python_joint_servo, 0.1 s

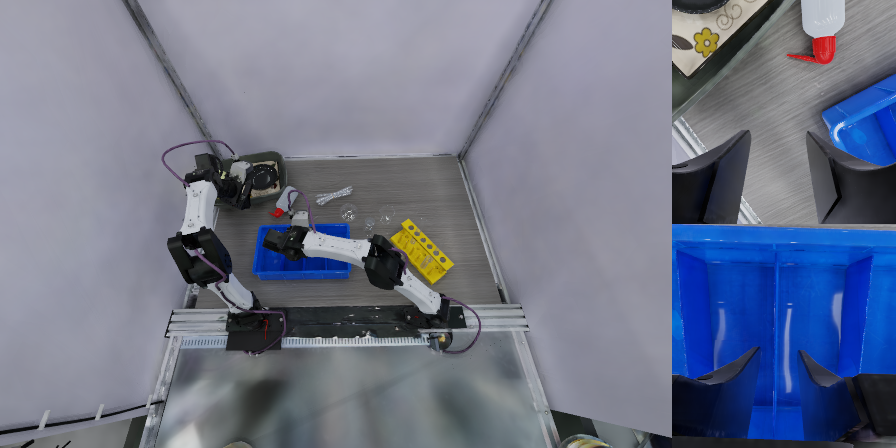R joints 70 136 122 -62 38 64, 245 144 85, 64 -2 -77, 1 -100 3, 33. L joints 15 99 89 -54 22 40, 391 364 177, 49 -26 -83, -50 -87 -2, 48. Camera -165 6 966, 50 2 -87, -1 -100 -3
right.servo_j([1.225, 2.374, 2.133, -1.078, 0.659, 1.125])
right.gripper.move(0.033)
left.servo_j([0.259, 1.726, 1.553, -0.943, 0.386, 0.694])
left.gripper.move(0.048)

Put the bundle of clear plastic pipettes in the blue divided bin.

right.servo_j([1.185, 2.248, 2.027, -1.034, 0.605, 1.026])
left.servo_j([0.180, 1.740, 1.501, -0.834, 0.410, 0.645])
